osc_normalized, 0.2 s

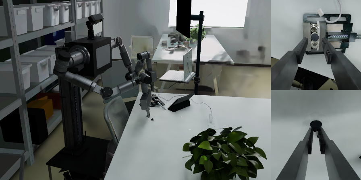R 442 -23 44, 11 14 -98, -10 99 13, 10. L 359 349 102, 13 5 -99, 61 -79 5, 26. Camera 940 -1679 870, -32 88 -34, 94 34 0

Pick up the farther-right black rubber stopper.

[-0.069, 0.086, 0.014, 0.086, 0.041, -0.204, 1.00, 0.000, 0.000, 0.000, 0.000, 0.000, 0.000, 0.44]
